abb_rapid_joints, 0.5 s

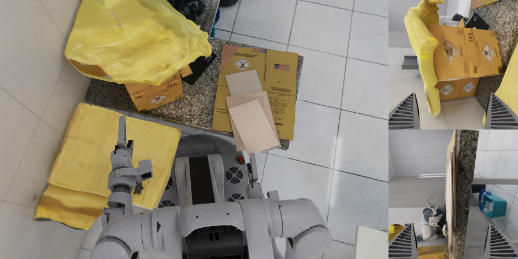R joints -121 1 1 -62 89 0 59, 301 -230 20, 100 -1 -9, -9 0 -100, 119. L joints 153 -18 -13 -164 82 -21 -25, 367 255 359, 94 0 -35, -35 -2 -94, 119. Camera -46 30 1442, 34 -1 -94, -9 -100 -2
T_ROB_R: MoveAbsJ [-121.3,0.7,0.7,-62.3,89.4,0.0,59.4], vmax, fine, tool0;
T_ROB_R: g_MoveTo 119.1;
T_ROB_L: MoveAbsJ [152.6,-18.0,-13.0,-163.6,81.7,-21.0,-25.5], vmax, fine, tool0;
T_ROB_L: g_MoveTo 119.0;

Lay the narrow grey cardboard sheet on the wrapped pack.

T_ROB_R: MoveAbsJ [-118.1,-0.7,0.8,-61.0,89.7,-1.0,57.9], vmax, fine, tool0;
T_ROB_R: g_MoveTo 53.6;
